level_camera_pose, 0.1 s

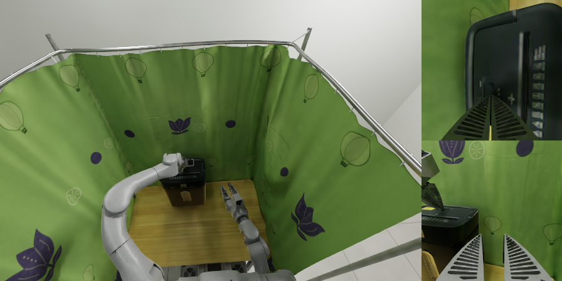R 85 1009 580, -29 24 93, 95 0 30, 38. L -203 1014 735, -3 86 51, 6 51 -86, 0. Camera 1428, -1 72 69, 100 1 0
R521752395471524593595500530038 L449753434497586551506551414000

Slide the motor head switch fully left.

R521752395471524593595500530040 L448753434
